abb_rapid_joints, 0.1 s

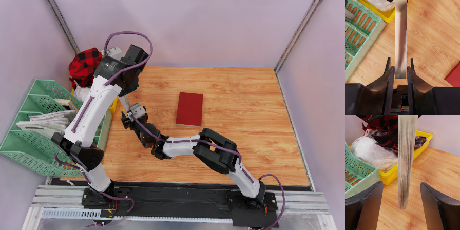R joints 67 129 82 55 33 -4, 329 224 176, 82 55 13, 56 -83 1, 56. L joints -29 98 121 -88 -40 -53, 337 222 315, 59 41 -70, 56 -83 -1, 15. Camera -168 13 939, 53 2 -85, 3 -100 -1
T_ROB_R: MoveAbsJ [67.0,129.0,81.7,55.4,33.0,-4.4], vmax, fine, tool0;
T_ROB_R: g_MoveTo 55.5;
T_ROB_L: MoveAbsJ [-28.7,98.4,121.1,-87.8,-40.0,-53.0], vmax, fine, tool0;
T_ROB_L: g_MoveTo 14.8;

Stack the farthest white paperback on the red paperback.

T_ROB_R: MoveAbsJ [67.1,128.9,81.5,55.1,33.2,-4.5], vmax, fine, tool0;
T_ROB_R: g_MoveTo 56.4;
T_ROB_L: MoveAbsJ [-28.9,98.6,121.0,-88.1,-40.7,-53.1], vmax, fine, tool0;
T_ROB_L: g_MoveTo 0.0;
